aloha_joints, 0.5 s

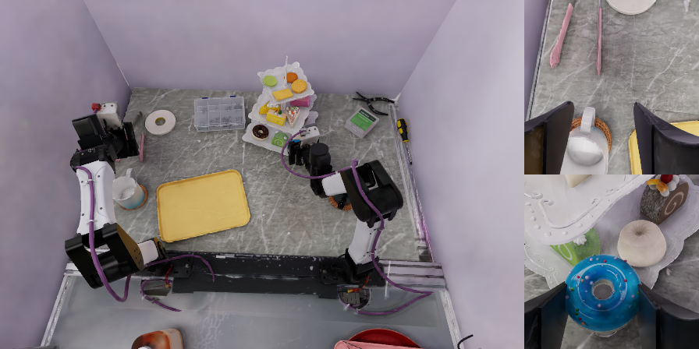R joints 22 109 40 52 0 0, 437 -130 55, 89 35 -29, 37 -93 -1, 60. L joints 24 71 60 -30 11 9, 326 422 194, 76 13 -64, 17 -99 1, 57. Camera -161 -13 972, 46 1 -89, 4 -100 1
[0.426, 1.237, 1.049, -0.529, 0.196, 0.160, 0.64, 0.386, 1.896, 0.690, 0.907, 0.003, 0.005, 0.66]

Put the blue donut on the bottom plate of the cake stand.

[0.426, 1.237, 1.049, -0.529, 0.196, 0.160, 0.64, 0.383, 1.973, 0.712, 0.989, -0.009, -0.001, 0.58]
